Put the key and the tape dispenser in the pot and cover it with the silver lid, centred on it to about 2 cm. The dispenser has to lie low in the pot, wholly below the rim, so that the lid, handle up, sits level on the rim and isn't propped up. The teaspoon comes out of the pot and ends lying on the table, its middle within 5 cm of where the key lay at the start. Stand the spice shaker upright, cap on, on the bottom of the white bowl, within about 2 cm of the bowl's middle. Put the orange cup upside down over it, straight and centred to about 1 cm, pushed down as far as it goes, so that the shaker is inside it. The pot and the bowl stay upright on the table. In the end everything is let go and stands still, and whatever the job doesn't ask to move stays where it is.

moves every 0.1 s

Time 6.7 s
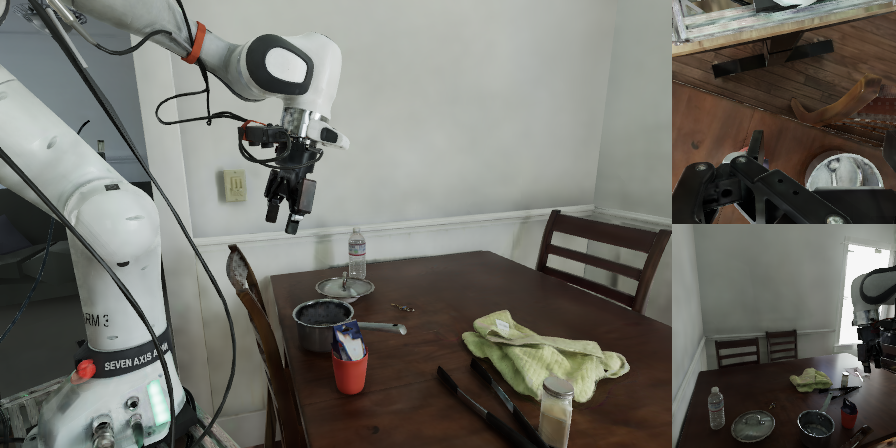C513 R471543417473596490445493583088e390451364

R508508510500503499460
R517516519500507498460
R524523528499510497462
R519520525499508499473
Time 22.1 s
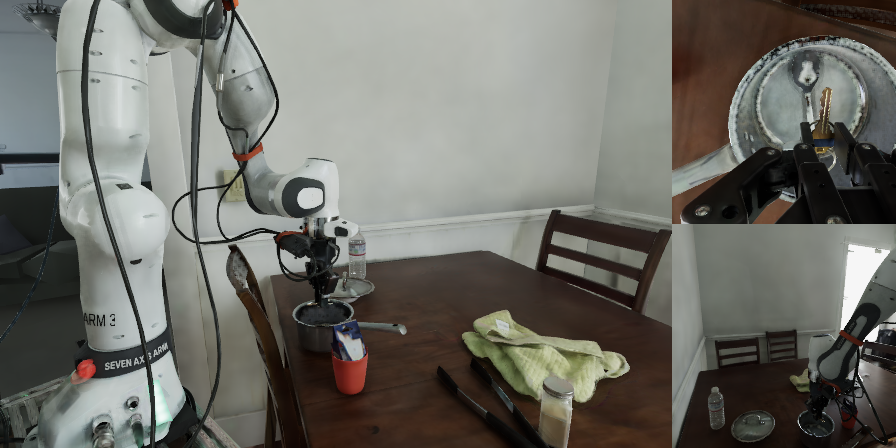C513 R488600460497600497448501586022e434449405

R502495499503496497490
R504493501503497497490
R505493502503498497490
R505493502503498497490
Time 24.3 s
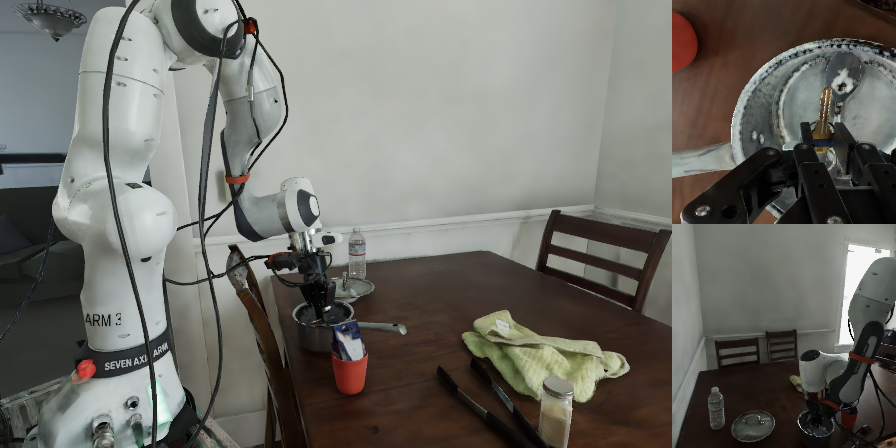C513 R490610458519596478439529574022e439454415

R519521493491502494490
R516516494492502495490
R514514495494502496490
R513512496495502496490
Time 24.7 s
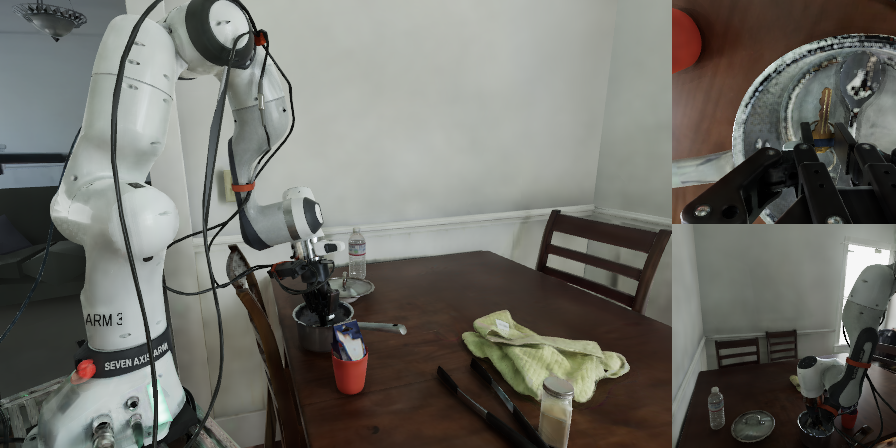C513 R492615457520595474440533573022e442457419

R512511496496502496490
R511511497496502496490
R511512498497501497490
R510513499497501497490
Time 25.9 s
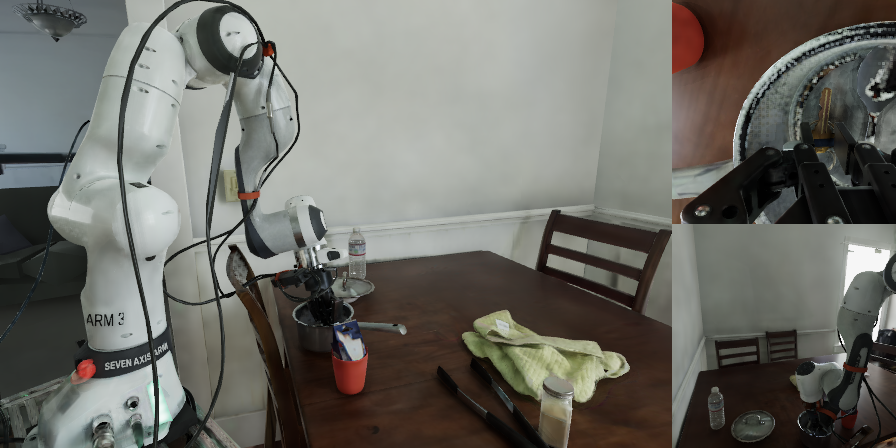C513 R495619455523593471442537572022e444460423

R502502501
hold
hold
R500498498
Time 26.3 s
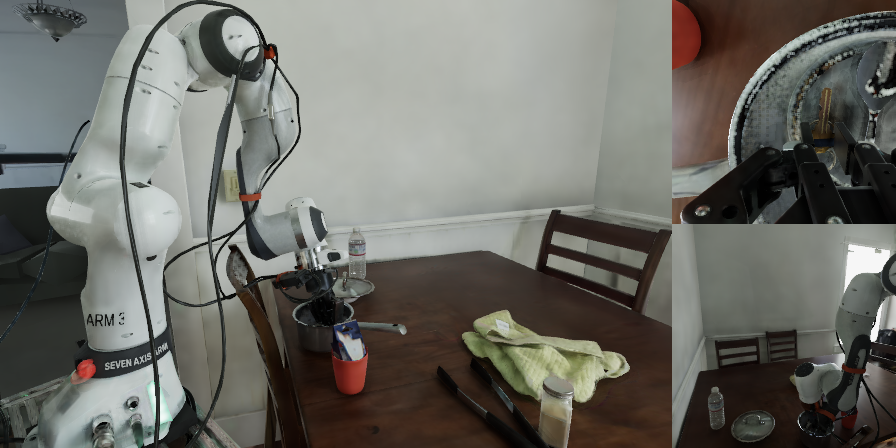C513 R495620455523593471442537572022e445461425

R500498498
R500498499
R499498499
R499498499
R499498499
R499498499
R499498499
R499498499
R499498499
R499498499
R499498499
R499499499
R499499498
R499499498
R499500498
R499500498500500500514
R499500499500500500507
R500500499500500500507
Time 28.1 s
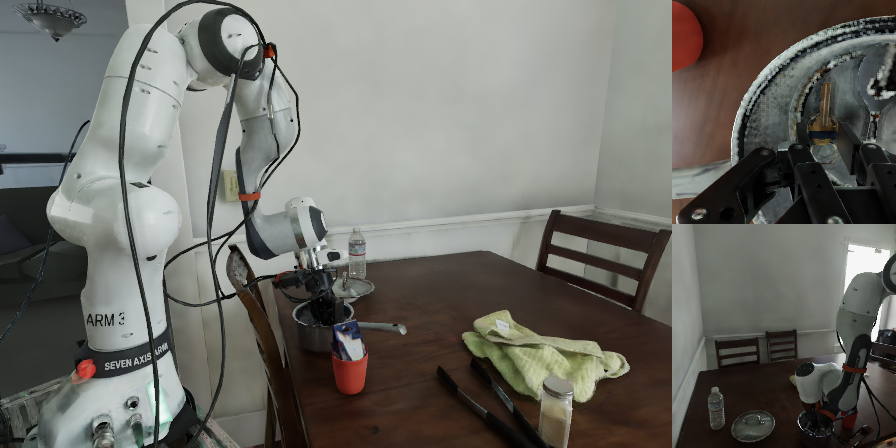C513 R495620455523593471442537572028e444461424

hold
hold
hold
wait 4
R498494503506500505500
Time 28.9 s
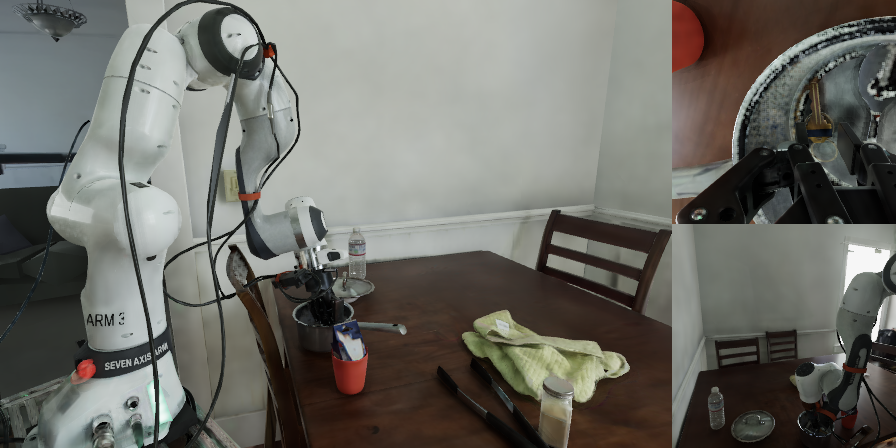C513 R495620455523593471442537572029e445461423

R495488506512500510500
R489489512518500514500
R484491516521500516500
R482498517521500515500
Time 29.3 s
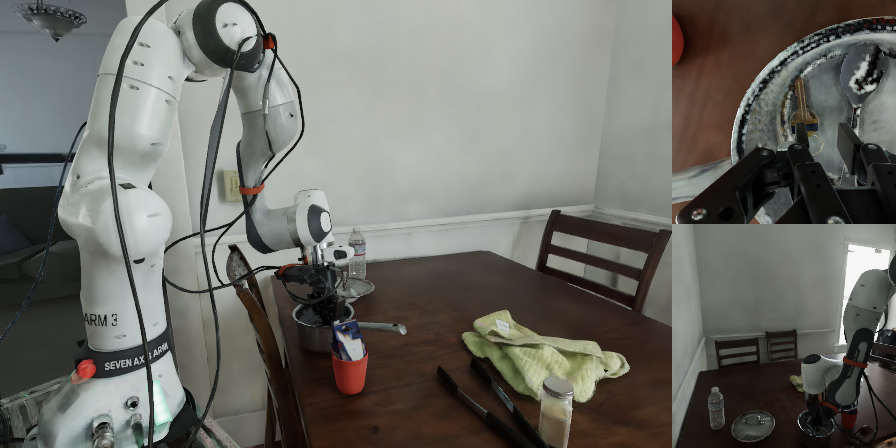C513 R493617457511598484439519577029e447458417

R482504517519500514500
R485507515515500510500
R491510512510500506500
R496512509507500503500
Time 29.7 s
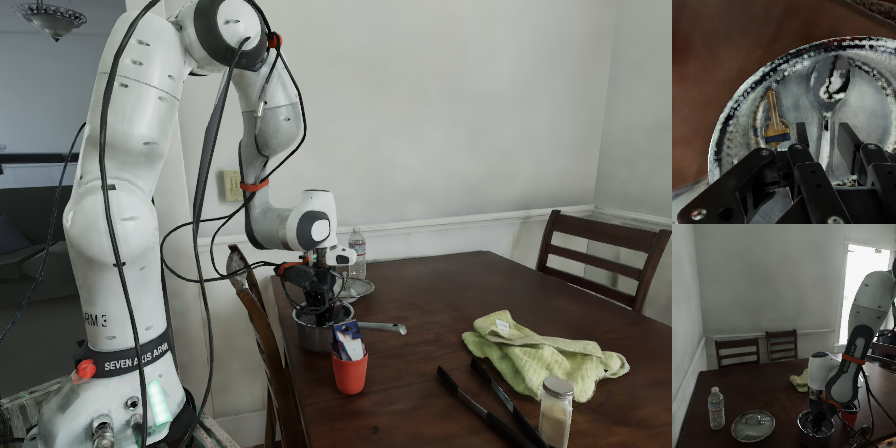C513 R489618459501600495438504578029e450458413

R498515509505500502500
R499517509505500502500
R500517509504500501500
R502517508504501501500
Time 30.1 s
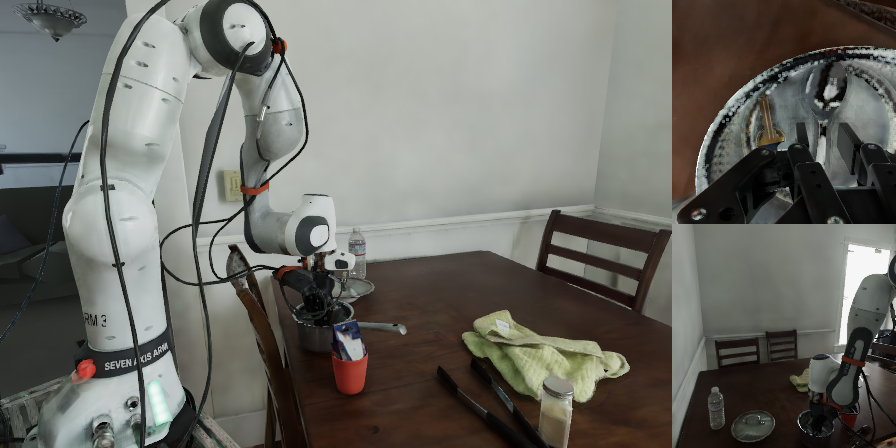C513 R487620460500600497437502578029e452459413

R503514508504501501500
R505512508503501500500
R506509508503501500500
R507508508503501500500
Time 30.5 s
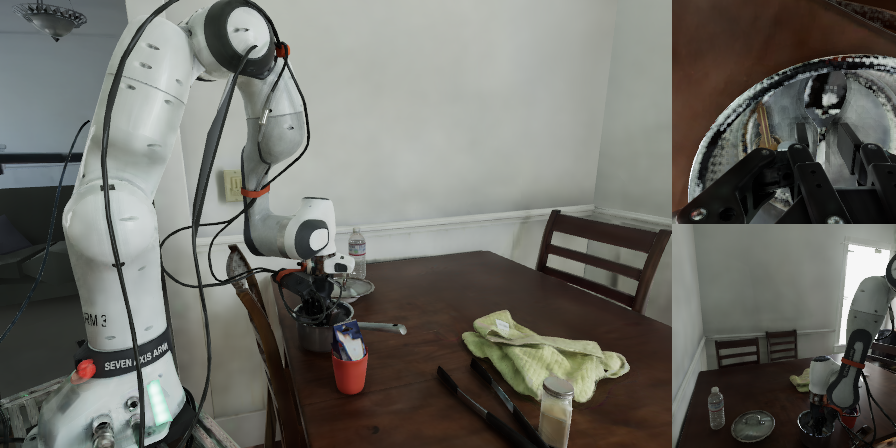C513 R487622459499600497437502578029e453460414

R507507509503501500500
R507507509503501500500
R506507507
R503506505
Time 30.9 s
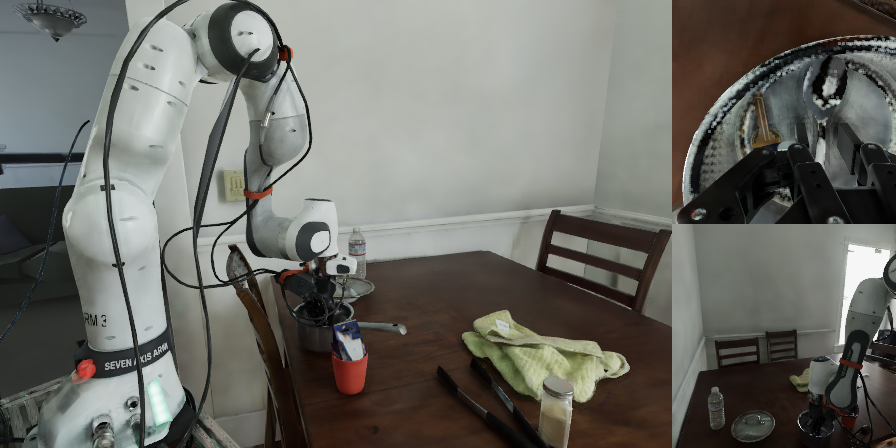C513 R488623461499600499438500579029e454461415

R501504503
R500501502
hold
R499498500
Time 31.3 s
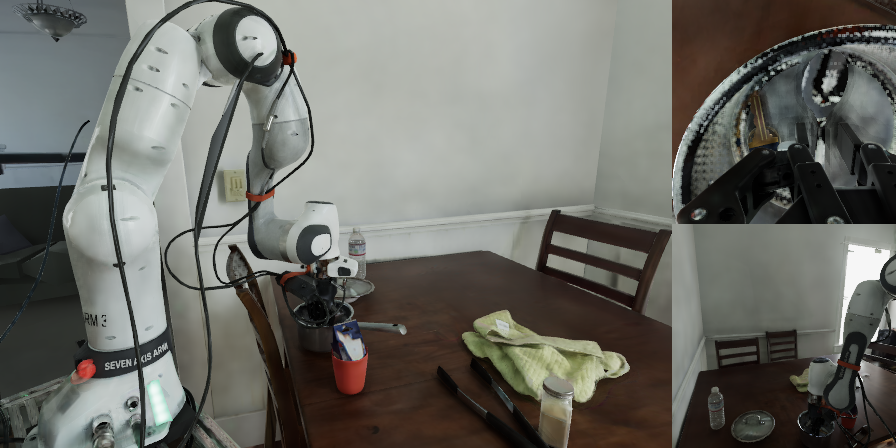C513 R489624462499600500438499578029e455462416

R499498499
R499498499
R500498499
R500498499
R500498499
R499498499
R499498499
R499498499
R499498499
R499498499
R499498499
R498499498
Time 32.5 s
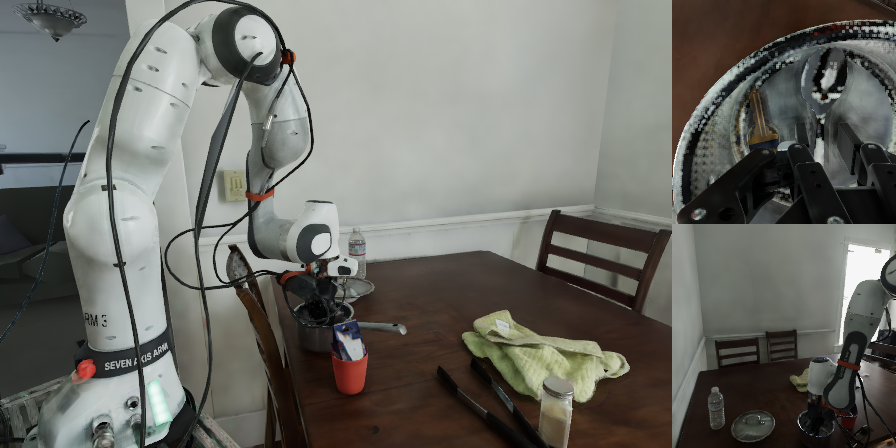C513 R489624462499600500438500578029e455462416

R498499498
R498500498
hold
hold
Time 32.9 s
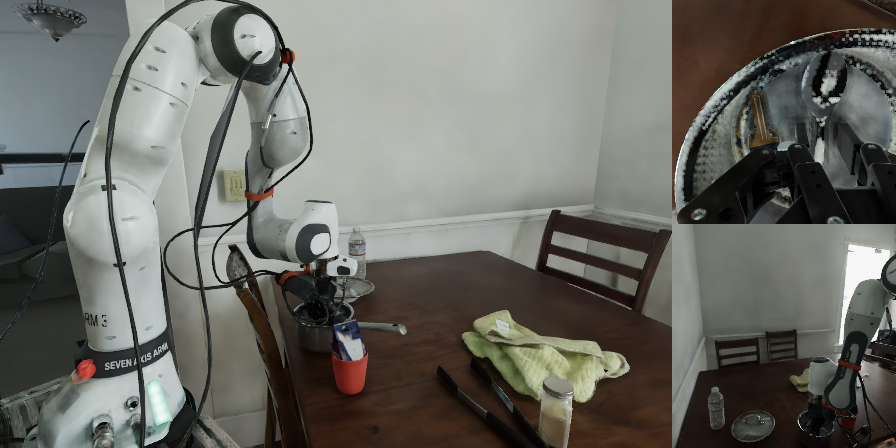C513 R488623462499600500438500578029e455462416

hold
hold
R500500500500500500470
R500500500500500500470
R500500500500500500473
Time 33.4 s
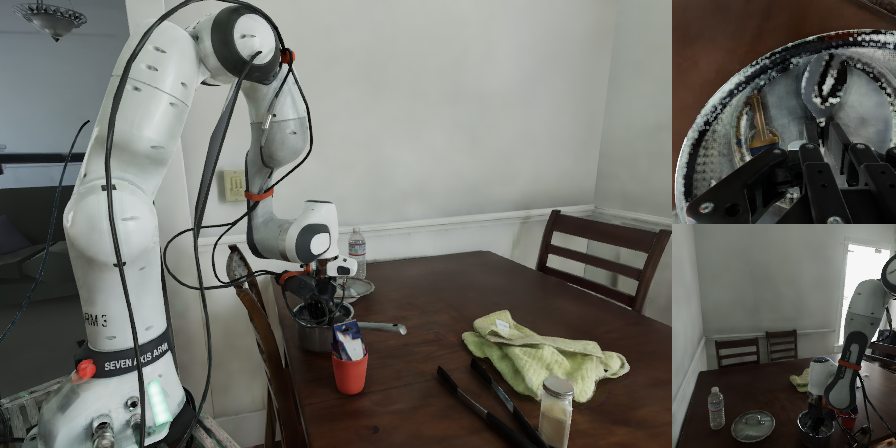C513 R488623462499600500438500578013e454462416

R500500500500500500484
R500500500500500500489
R500500500500500500490
R500500500500500500490
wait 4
R499486499
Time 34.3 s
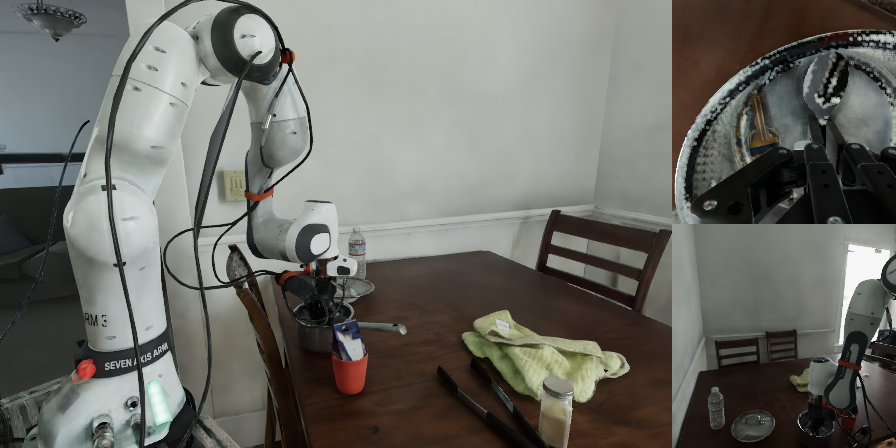C513 R488623462499600500438500578010e454461415

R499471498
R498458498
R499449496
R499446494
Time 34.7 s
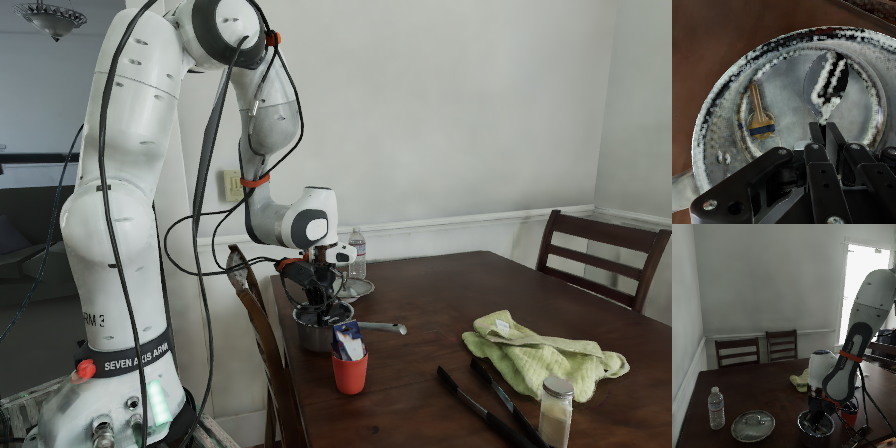C513 R488614463499600501439499579007e448456410

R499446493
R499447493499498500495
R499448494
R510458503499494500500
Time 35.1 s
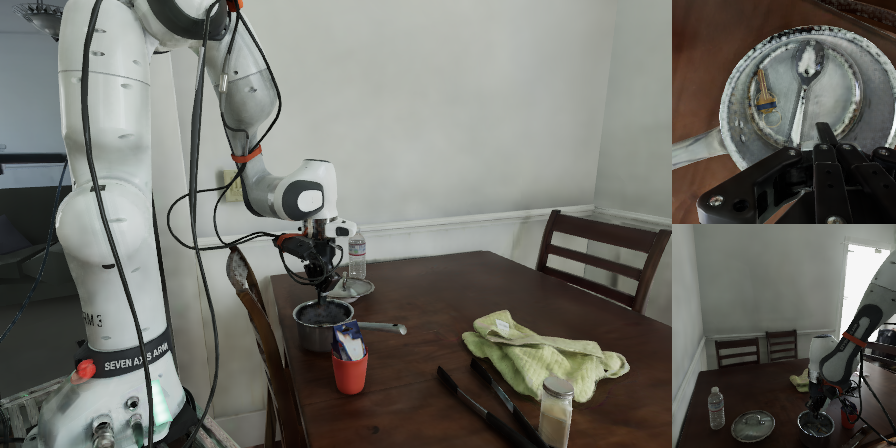C513 R489598463500600501438499579000e436449404

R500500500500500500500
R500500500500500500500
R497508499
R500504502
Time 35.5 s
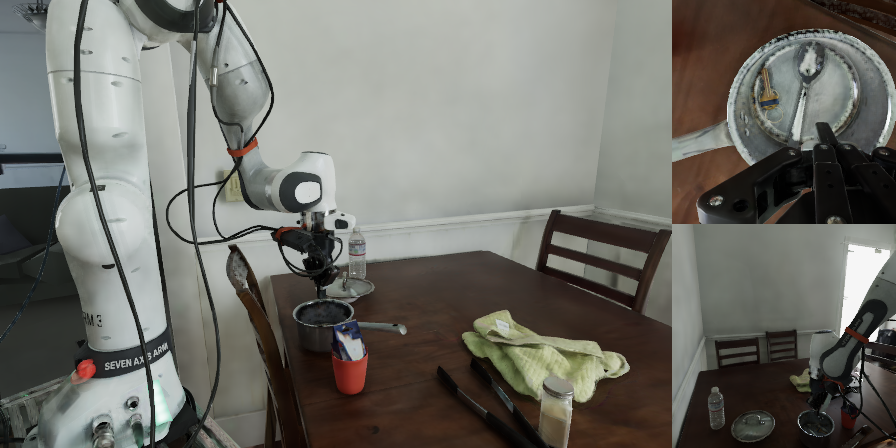C513 R488596462500600500438500578000e432448402

R502503503
R503503503
R503503503
R504518503501505500527
R504533502501511500527
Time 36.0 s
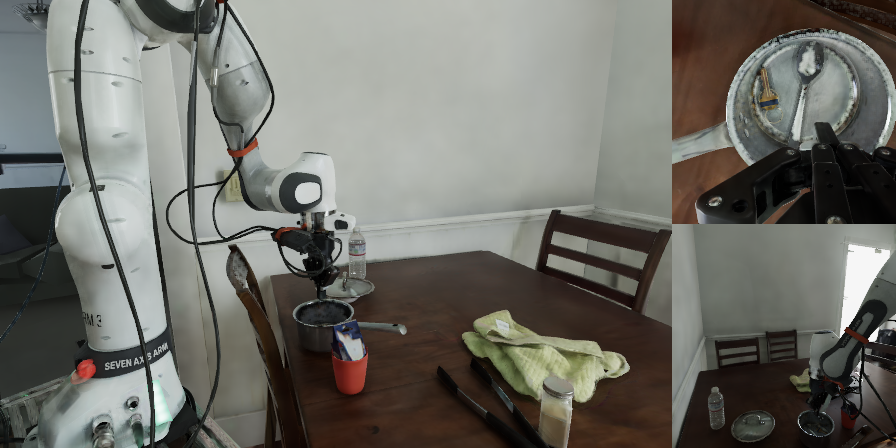C513 R488596462500600500439500579002e432448402

R504532502501509500525
R504540501500510501515
R506543500500510501506
R507535501500508500500
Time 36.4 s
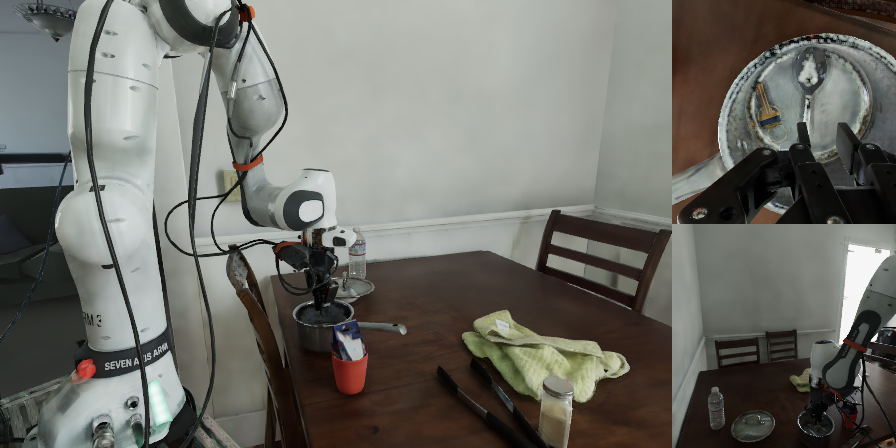C513 R488606461499600501449499586027e441452406

R507535504500505500500
R506532507
R506530508
R506524507
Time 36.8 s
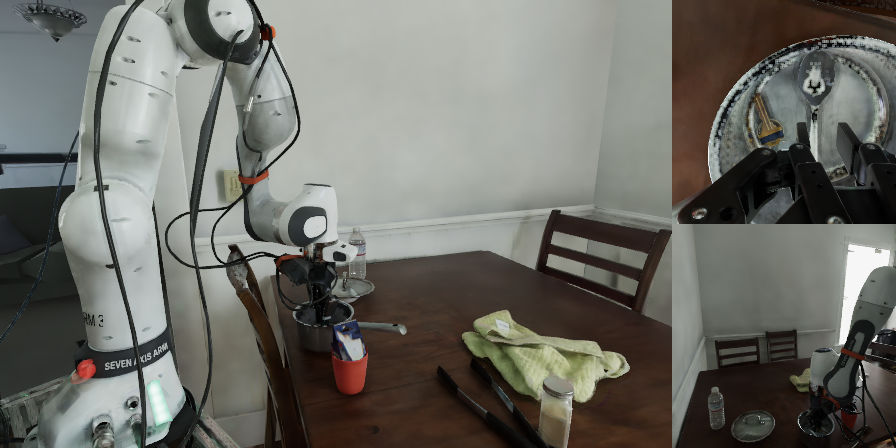C513 R488614461499600501452499588027e448456410

R506522506
R506519505
R506518505
R506517505
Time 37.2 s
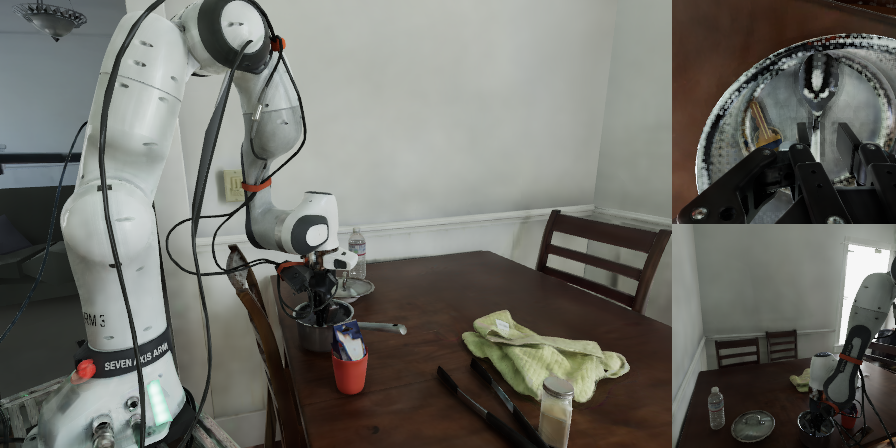C513 R488619461498600501453499588028e451458412

R506516505
R506516504
R505516504
R505514504
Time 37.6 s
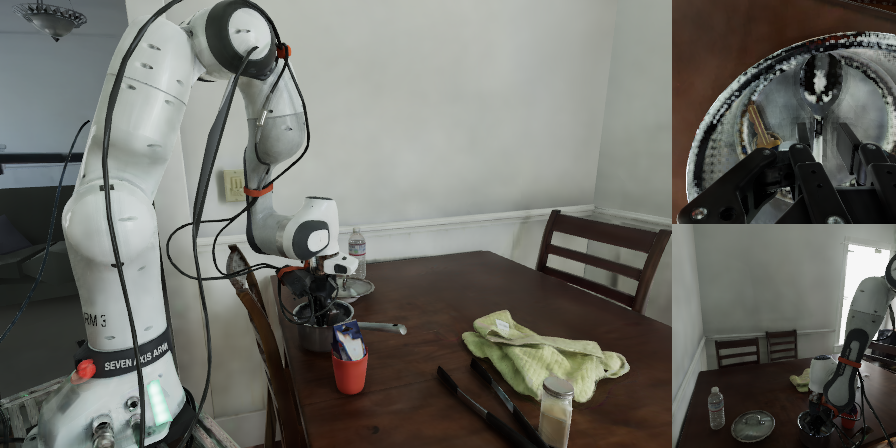C513 R488622462498600501453498588028e453460414

R505511504
R505509504
R506507503
R506506503
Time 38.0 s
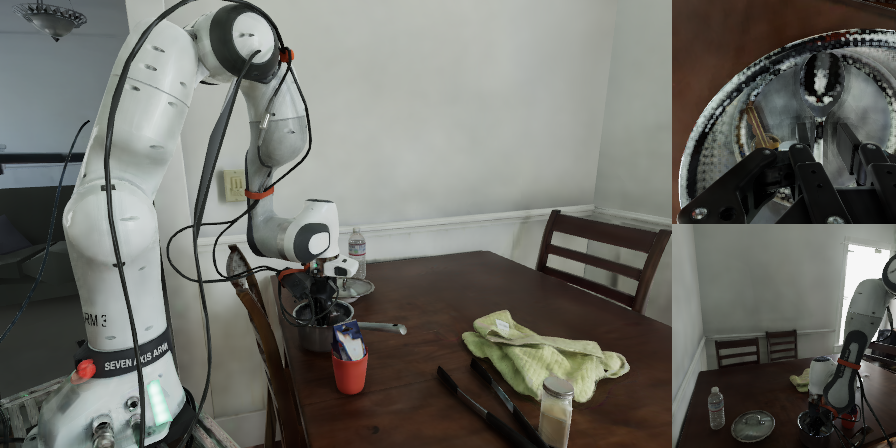C513 R489623462499600501452499588028e454461415

R504505503
R502504502
R501502501
hold
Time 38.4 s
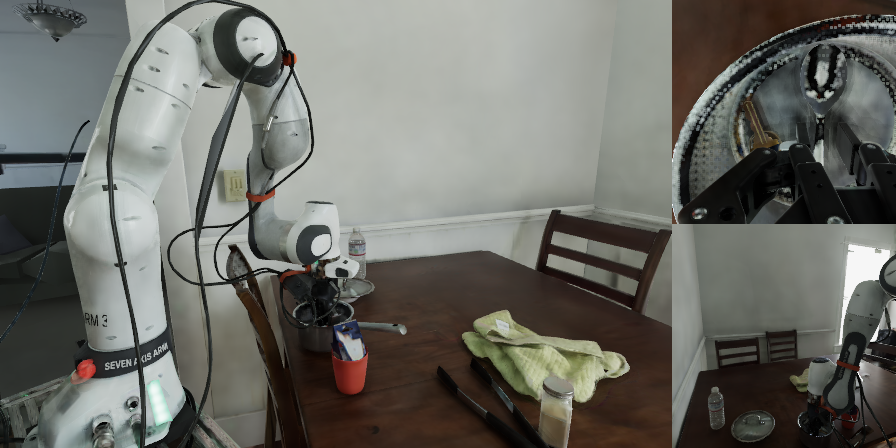C513 R489624463500600501452499588028e455462416

hold
hold
hold
R500500500500501500472
R500500500500501500472
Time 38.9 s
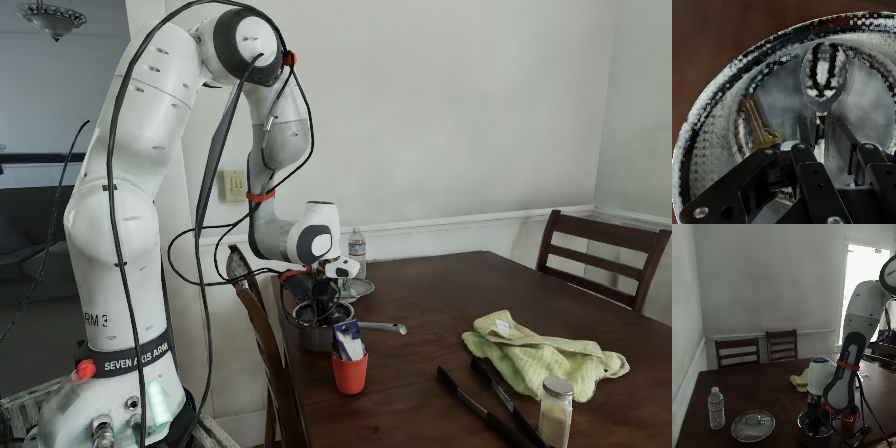C513 R490624463500600501452499588025e455462416

R499500500500500500474
R498501500500500500485
R498500500500500500491
R498500500500500500491
R498500500500500500491
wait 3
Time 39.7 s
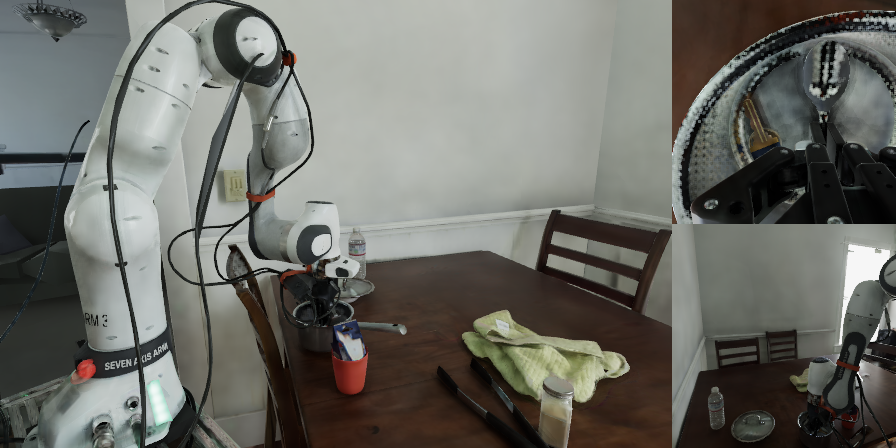C513 R490624463500600501452499588008e455462416

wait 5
R499491499
R500481500
R500469500
R500458499
R501450496
R501446493
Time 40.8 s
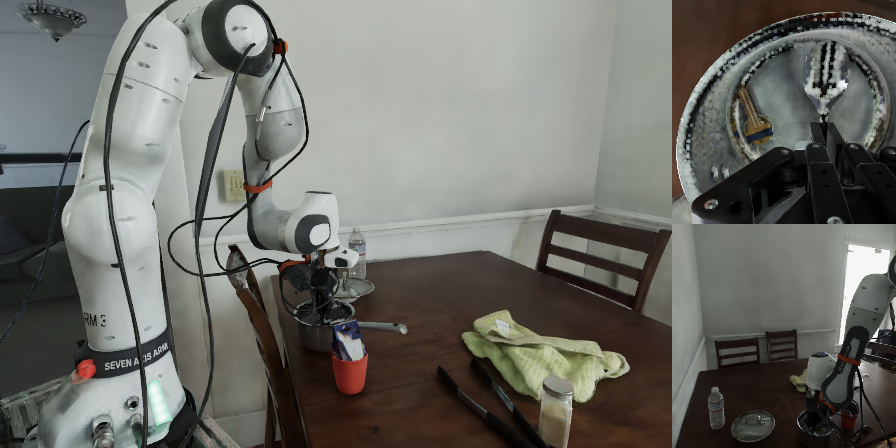C513 R490617465500600502453498588008e451458413

R500445491
R499446490
R497447490
R496449489
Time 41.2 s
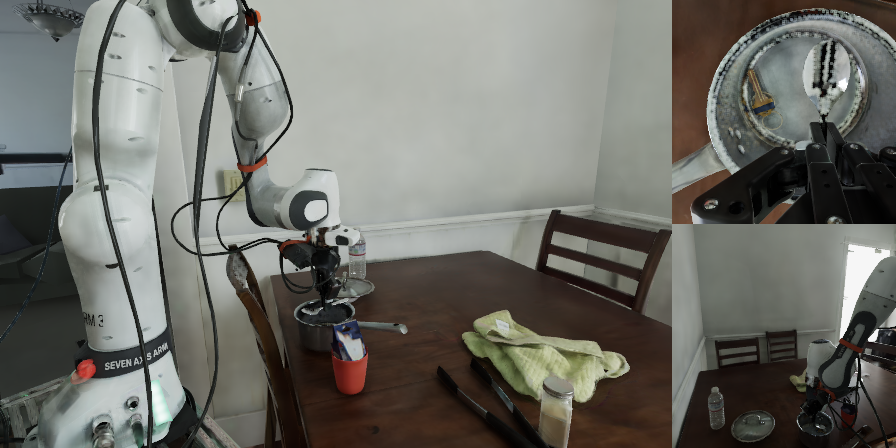C513 R491604465501600502453499588008e441452407

R495462489
R495474489
R494485490499499502491
R494491491499499503491
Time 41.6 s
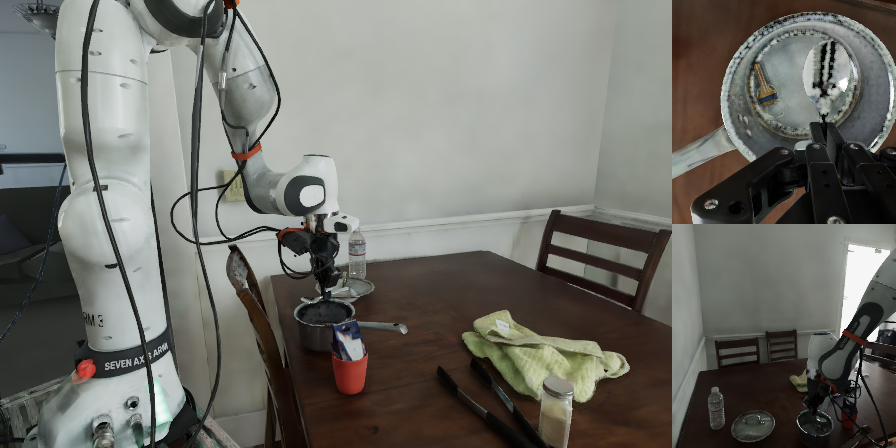C513 R491597465502600502453500588008e435449403

R495493492499499503491
R496493493499499503491
R498493494
R499494496
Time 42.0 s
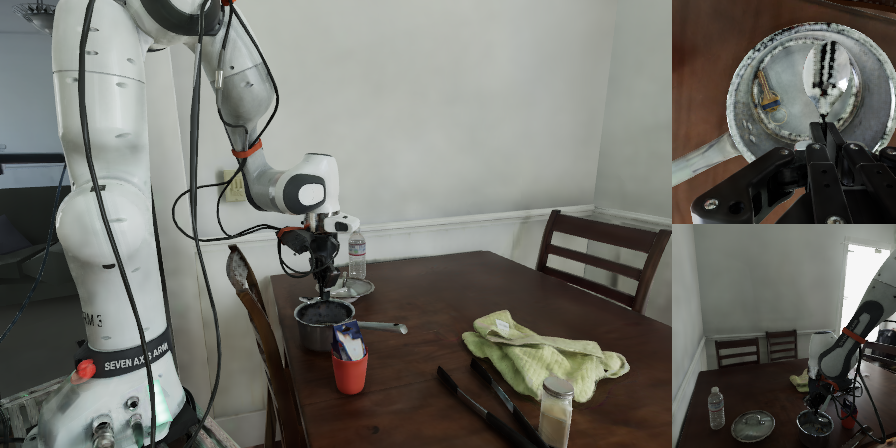C513 R490597463500600501453499588008e434449403

R499496498
R499498499
hold
hold
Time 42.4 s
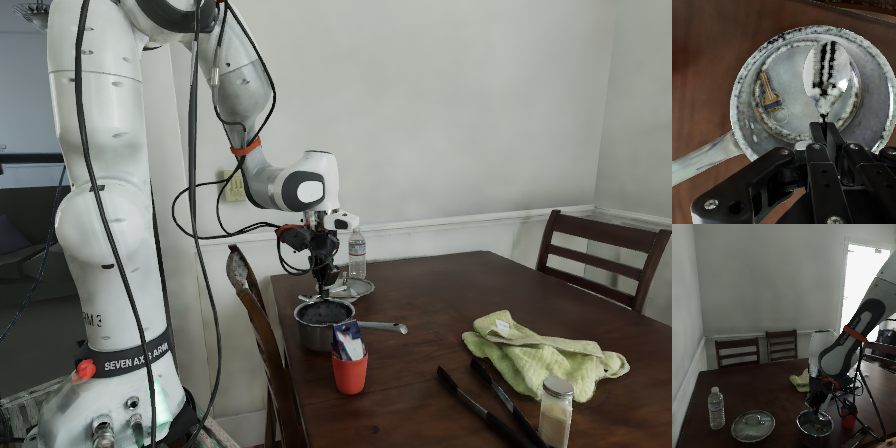C513 R490595462500600501452499588008e433448402

hold
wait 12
R512495510500502500491
R522489518500505500491
R532483525500507500491
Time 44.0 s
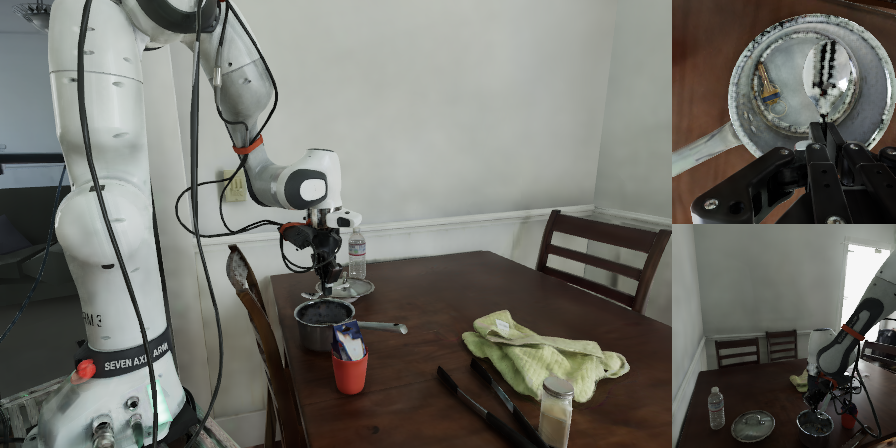C513 R492594464500600501453499588008e433448402

R528486521499507501491
R530491523499507501491
R533496525498508501491
R537498529498509501491
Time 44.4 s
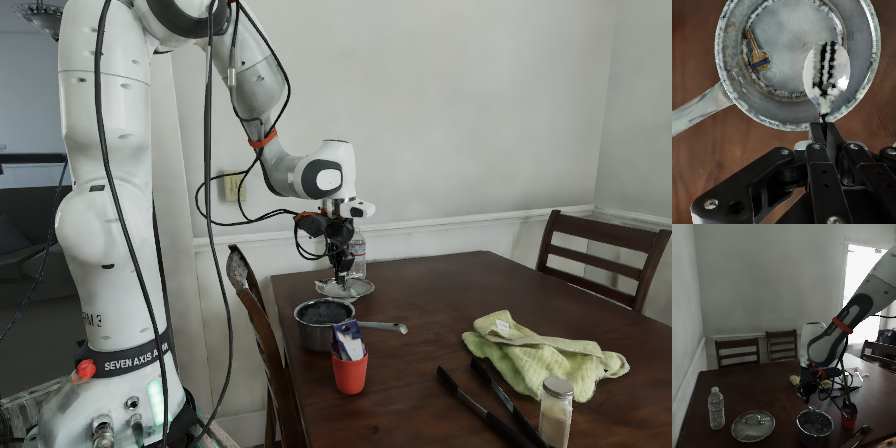C513 R500589471500600503460497591008e437449403

R532500524497507500491
R533502525497507500491
R535504527497507500491
R539503530497508500491
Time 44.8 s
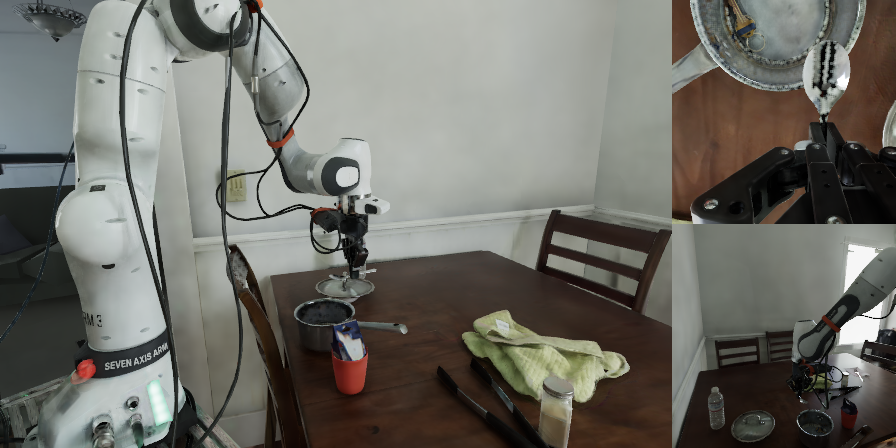C513 R510589478499600503467497594008e445453407

R532503525497506499491
R534504526497506499491
R536504527496507499491
R540504530496508499491
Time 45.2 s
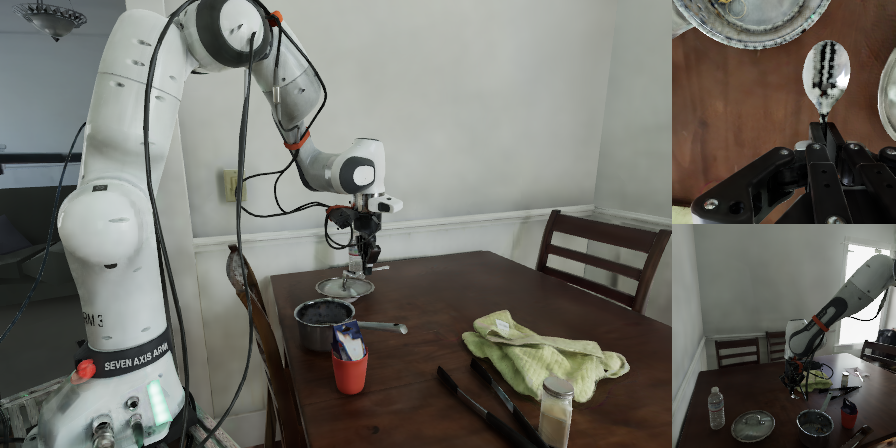C513 R520589485498600503474496596008e452458411

R533503526497507499491
R534508526497507499491
R536513527496508499491
R540515529496509499491
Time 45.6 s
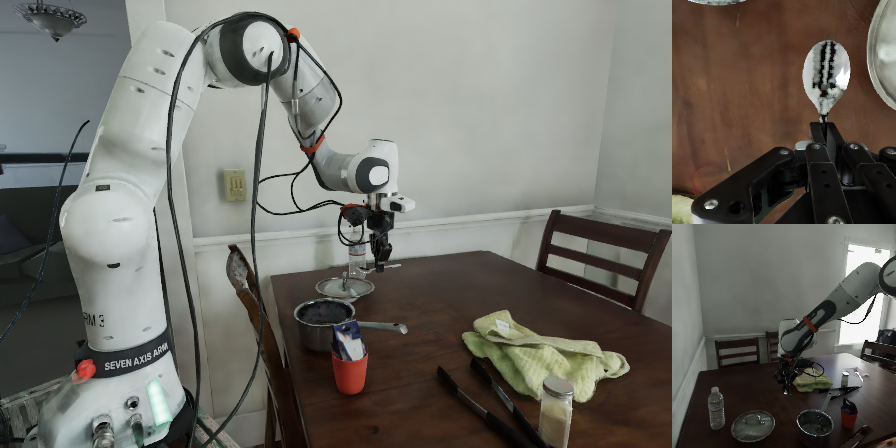C513 R529590493498600503481496598008e458464416

R533514525496507498491
R531522523496508498491
R529529521496508498491
R530535522496509498491
